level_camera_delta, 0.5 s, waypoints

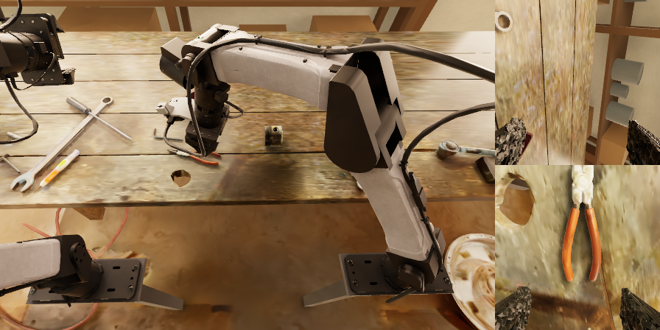R -89 481 365, -15 99 2, 24 1 97, 61. L -365 311 462, -8 54 84, -3 -84 54, 69. Camera 561, 1 85 53, 100 -1 0

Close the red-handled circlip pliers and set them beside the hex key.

R503476500502500502501 L500500500500500500501
